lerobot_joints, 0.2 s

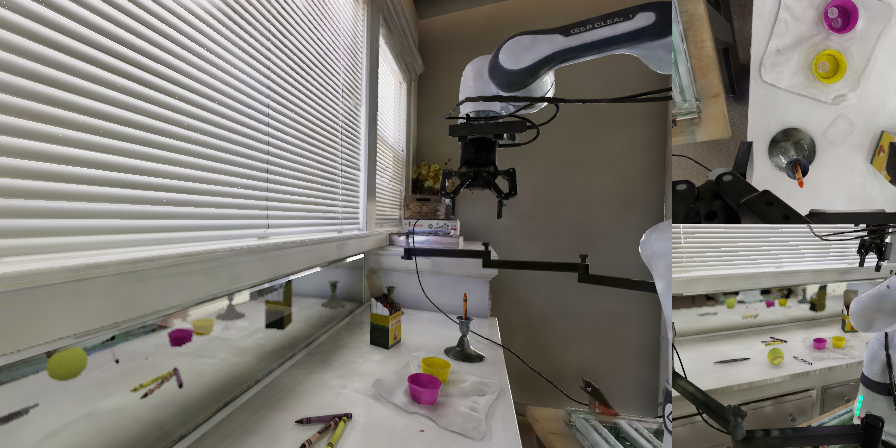R joints -7 -43 -27 -136 -10 95 73, 269 -211 336, 4 14 -99, 99 -15 2, 87. Camera 425 517 330, 19 -98 -2, -98 -19 1
{"j1.pos": -7.0, "j2.pos": -43.4, "j3.pos": -27.1, "j4.pos": -136.4, "j5.pos": -10.1, "j6.pos": 95.3, "j7.pos": 73.2, "grip.pos": 98}

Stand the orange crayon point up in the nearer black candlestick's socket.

{"j1.pos": -6.5, "j2.pos": -42.3, "j3.pos": -27.1, "j4.pos": -134.7, "j5.pos": -8.4, "j6.pos": 92.9, "j7.pos": 73.4, "grip.pos": 99}
